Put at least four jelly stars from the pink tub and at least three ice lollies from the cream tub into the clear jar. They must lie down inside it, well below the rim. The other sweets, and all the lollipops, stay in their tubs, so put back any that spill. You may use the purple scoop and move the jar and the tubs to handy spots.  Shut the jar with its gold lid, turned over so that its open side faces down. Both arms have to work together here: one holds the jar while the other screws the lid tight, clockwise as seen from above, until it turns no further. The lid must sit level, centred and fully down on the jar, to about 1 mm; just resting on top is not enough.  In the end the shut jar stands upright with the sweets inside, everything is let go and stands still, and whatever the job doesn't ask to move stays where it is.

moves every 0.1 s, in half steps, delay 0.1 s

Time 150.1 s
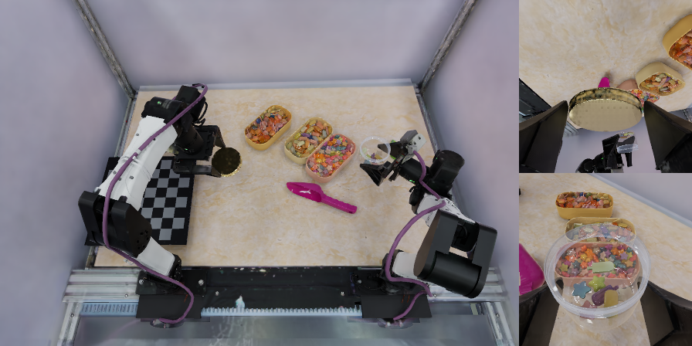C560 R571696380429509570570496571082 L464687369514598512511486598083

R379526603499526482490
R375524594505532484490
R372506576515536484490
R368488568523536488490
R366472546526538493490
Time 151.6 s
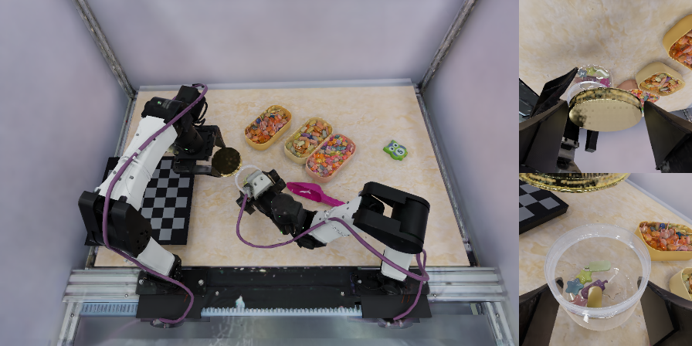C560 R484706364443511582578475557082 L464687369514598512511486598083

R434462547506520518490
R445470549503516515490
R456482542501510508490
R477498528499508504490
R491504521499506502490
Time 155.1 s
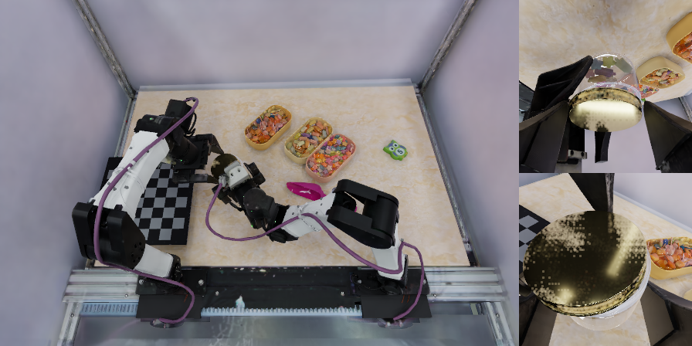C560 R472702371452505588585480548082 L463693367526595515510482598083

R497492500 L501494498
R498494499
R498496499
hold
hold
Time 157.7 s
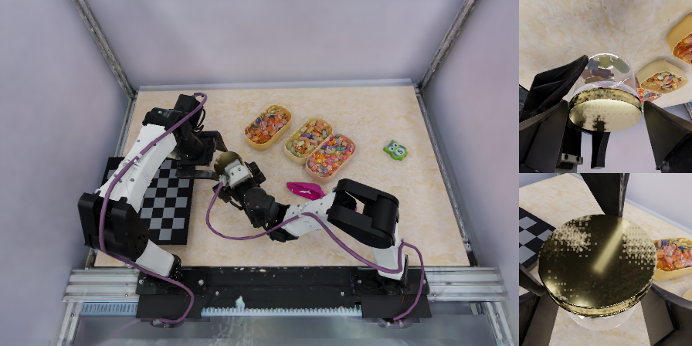C560 R472701372452505588586480548082 L465693369520597513512484598083

R498496499
R498496499
R498496499
R498496499
R498496499
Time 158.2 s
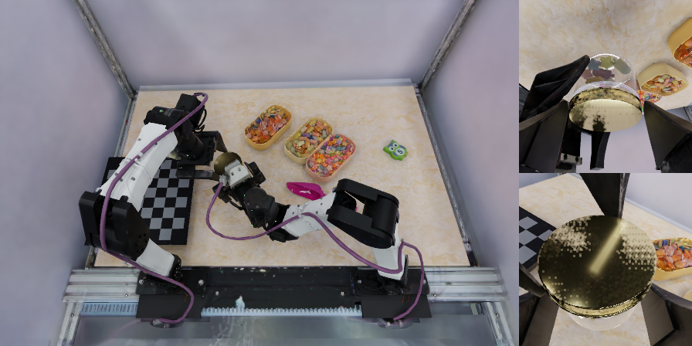C560 R472701372452505588586480548082 L465693369519597512511486598083

R498496499
R498496499
R500496500
R500496500 L499502502503518503490
L496502502506536505490
R500496500 L498502506509558508490
R498496499 L498502509512576510490
R498496499 L501500508513586513490
R497496497 L501500508514590514490
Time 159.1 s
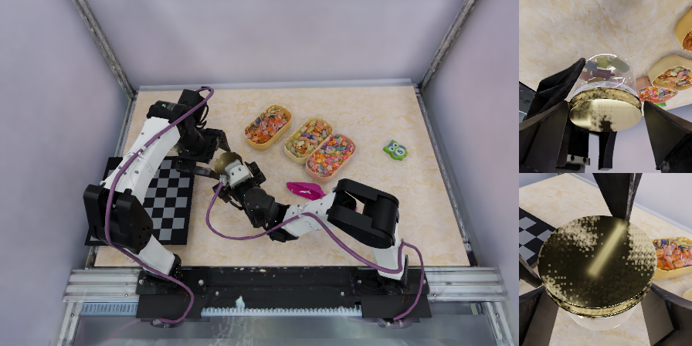C560 R472701372453505588586480547082 L465693370518598510532484594083

R497496497 L502500507516592513490
L503500505516592513490
L505496504514592511490
L506496502516594513490
L507498501514594511490
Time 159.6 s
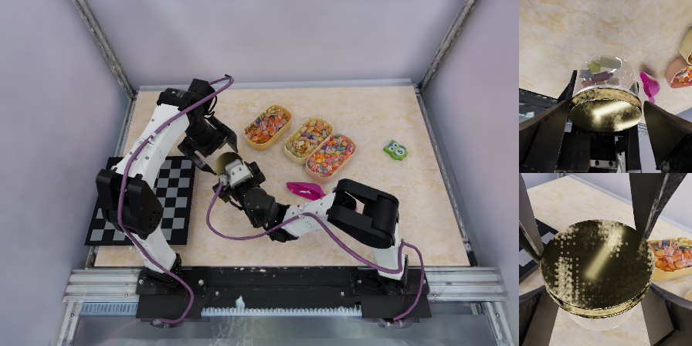C560 R472701372453504588586482547082 L467693373516598509573482566083

L507498498514594511490
L508498496513594513490
L509498495513592513490
L509500495511592512490
L509500492511594512490
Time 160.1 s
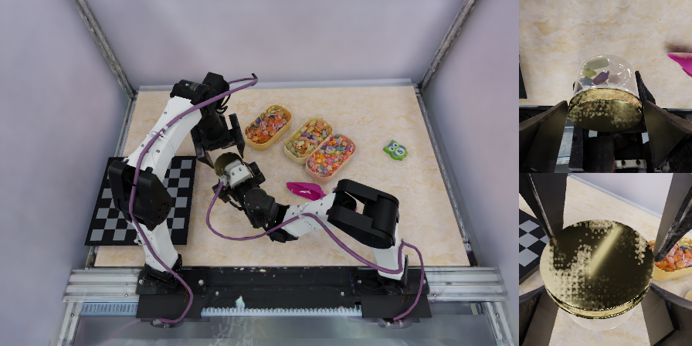C560 R472701371452504588586482548082 L470692374513599509597485521083

R502504501 L509502492510592513490
R502504501 L508502491510588513490
R503502503 L505502491507574511490
R503504503 L501502493504560508490
R503504503 L498502493502540504490
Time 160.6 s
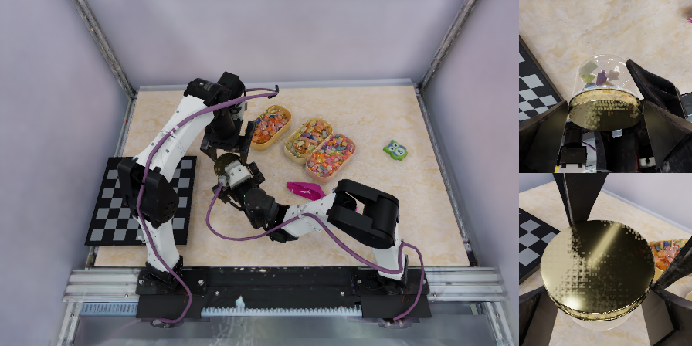C560 R471701371452504587586481548082 L473692373511599510596492474083

R505504504 L495502496500526503490
R505502504 L494502495499516502490
R505502504 L494502498499512502490
R505502504 L494502498499510502490
R505502504 L494502498499508502490
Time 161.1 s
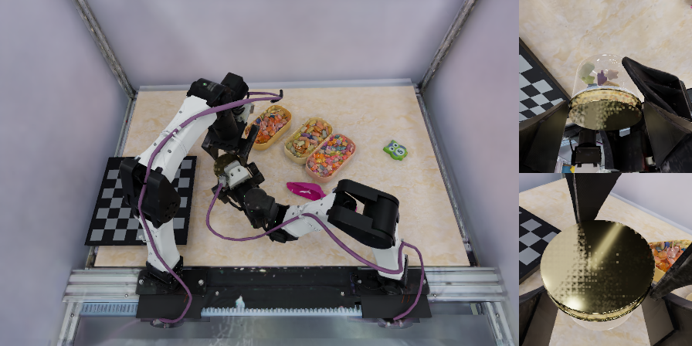C560 R471701371451504587585481549082 L473692373511599509593493464083

R505502504 L494502498500506500490
R505502504 L494502498
R505502504 L494502498
R505502504 L494502498
R505502504 L494502498
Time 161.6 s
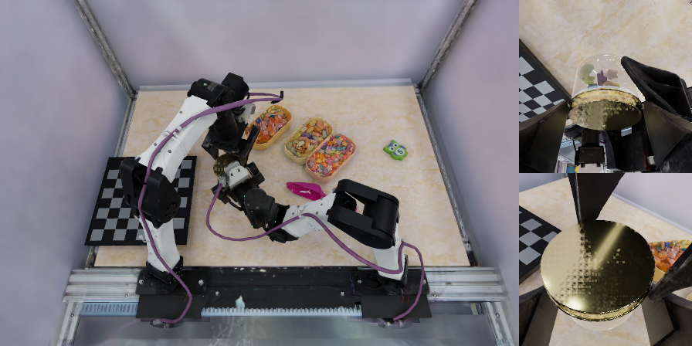C560 R471701371451504587585481549082 L473692373511599509592493461083

R505502504 L494502498
R505500504 L494500498
R505498504 L494498498
R503496505 L496496499
R503496505 L497496497
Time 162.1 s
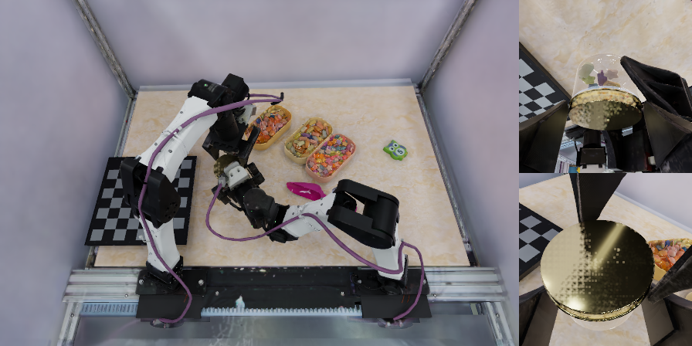C560 R471701371451505587585480549082 L473692373512599508591493459083

R502496504 L497496497
R502496501 L501496498499498502514
R500496500 L504494501
R502496501 L506494502
L506494505
L505496507
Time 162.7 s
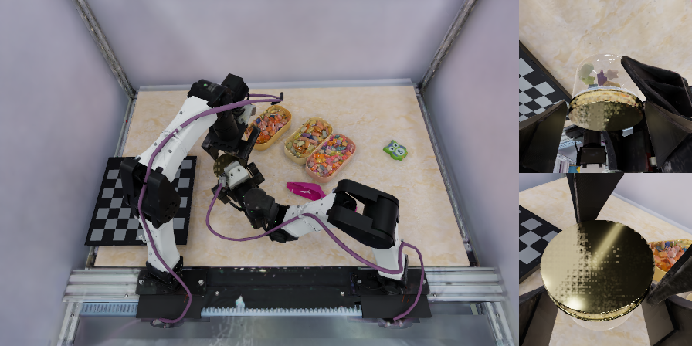C560 R471701371451504587585481549082 L473692373511599508591493459085

L505496507
L512496520
L518494532502496504500
R500506500 L520484542505496504500
R501510498 L522476549510496500500
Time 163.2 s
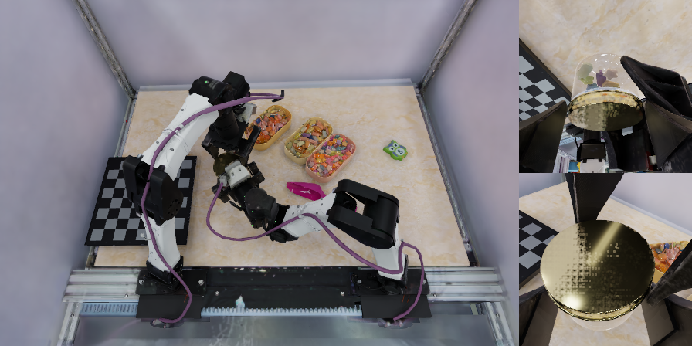C560 R471699371452502587586482548082 L473691373510599505591493459085

R498512499 L515458548515492497500
R495514493498498493490 L507442549521488494500
R495518493498498493490 L488448537513464493500
R495520493498498493490 L477464528505442491500
R497520495498498493490 L463484524496418489500
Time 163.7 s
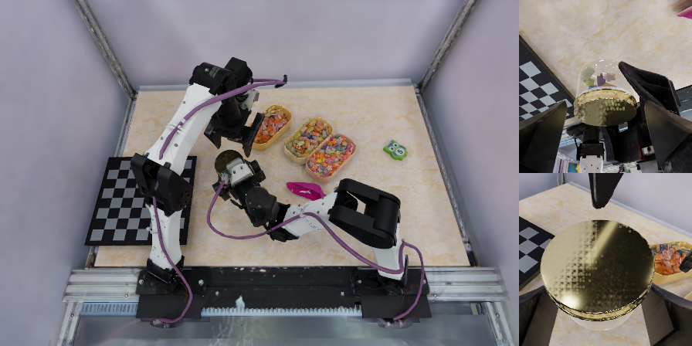C560 R472698372453501588587483547082 L475684378512599511593493463085

R498520496498498493490 L458490523493404487500
R497518497498498493490 L462494515494398485500
R498518499498498493490 L463492504495396483500
R498516499 L468484498501394480500
R498512499 L476474498508392478500
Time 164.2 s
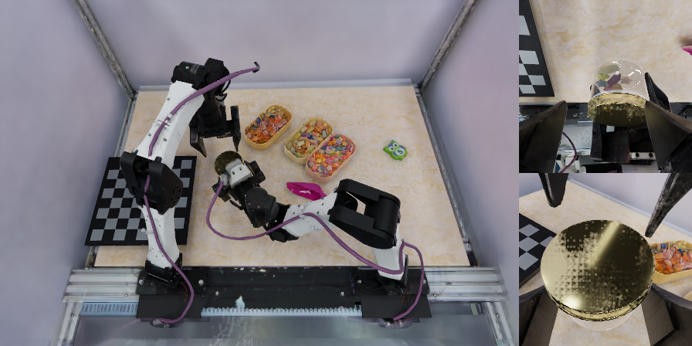C560 R472699372452503588586482547082 L465687378507600504598492517085

R498510499 L480476499509392479500
R498508499 L486482499509392479500
R498508499 L491490498506392479500
R500508500 L494496498505390481500
R500506500 L500498503507396482500
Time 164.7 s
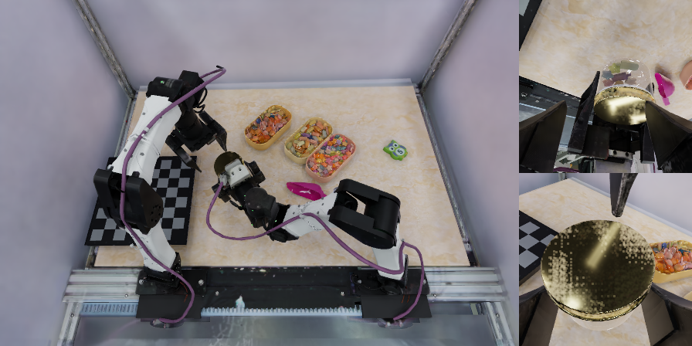C560 R472699371452503588586481548082 L458688371509599505571490570085

R500506500 L506500505508404483500
R500506500 L510504513510424485500
R500504500 L511508519510442488500
L514514527513462490500
L517518529513476493500
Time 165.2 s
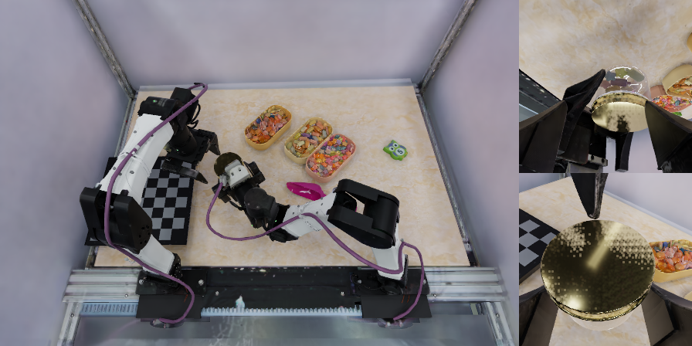C560 R472701371452504587586481548082 L457691366510599506532491594085

R500494500 L515510530513484493500
R500488500 L513500528512490494500
R499486502503502505490 L511492524512494494500
R499486502 L511490522513494497500
R502488501 L509490520511496496500
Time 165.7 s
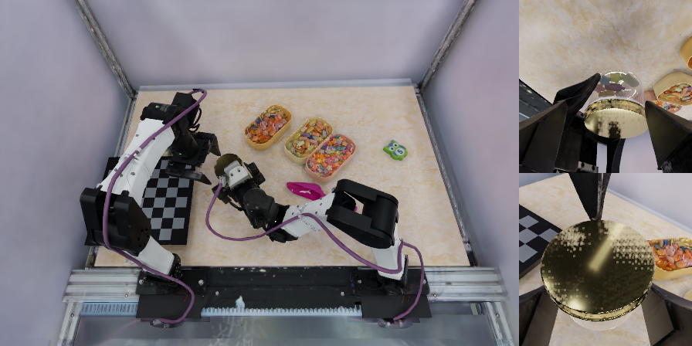C560 R472702371452505587585480548082 L458695368511599508526489596085

R502492501 L509490518511496496500
R502496501 L507490516510496498500
L504490511507498498500
L502492507
L500494503
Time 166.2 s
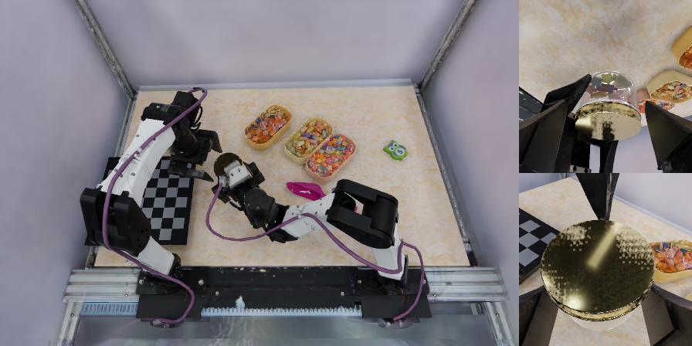C560 R471700371452503587586481548082 L459694370512599512524486596085

L499496502
L500496500
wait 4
L506496499502500501500
L513496497
L519494495
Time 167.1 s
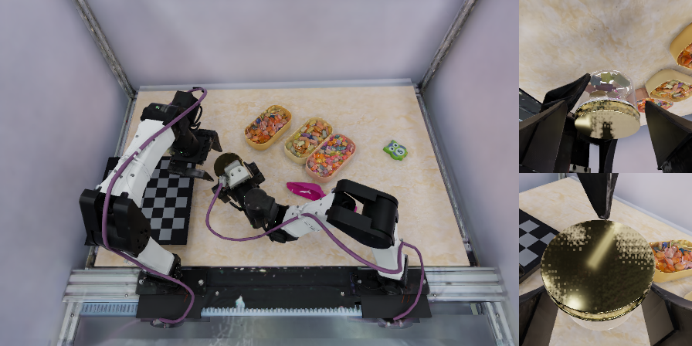C560 R471700371452503588586481548082 L460694370512598513524485596085

L522494495504498501500
L521494496
L522494498
L522496498
L524500496
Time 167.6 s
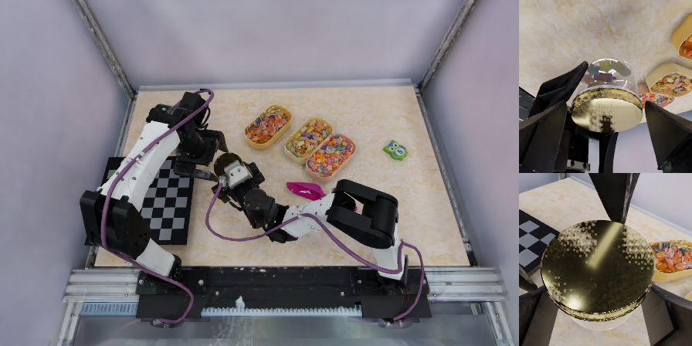C560 R471700371452503588586481548082 L464693369513598515524483596085

L523500493
L525498492
L519498492
L513498493
L508500493
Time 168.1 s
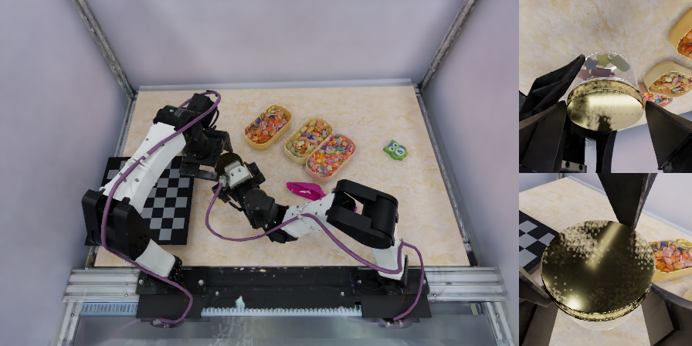C560 R472700371453503588586481547082 L467692369510598517523481596086

L508500493
L508500493
L507500495
L507500495
L507500495
L507500495
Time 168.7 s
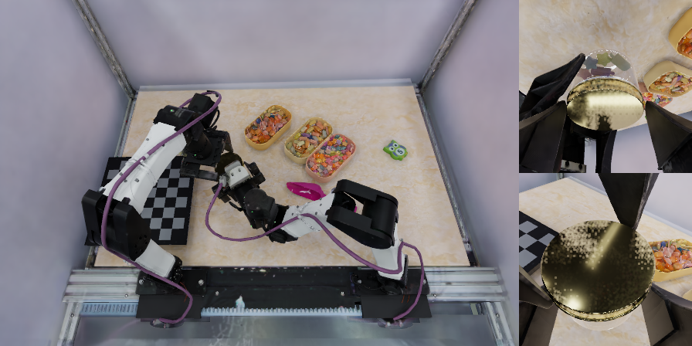C560 R472700371453503588586481547082 L468692368510598517522481596086

L505502497
L504504495
L505504497
L504504498
L504504498
L504504498
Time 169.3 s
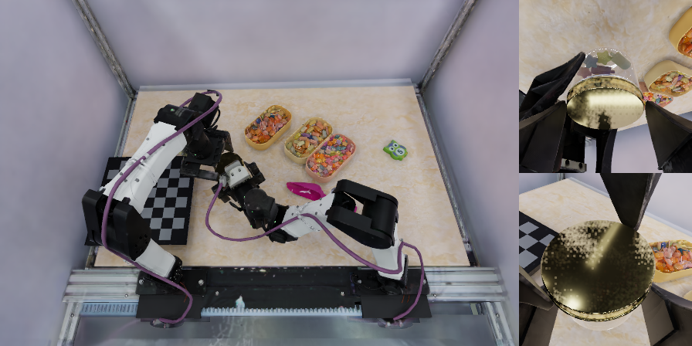C560 R472700371453503588586481547082 L468692368510598516523482596086

L503502497
hold
hold
L501502498498500499495
L501502498498500499495
L501502498498500499495
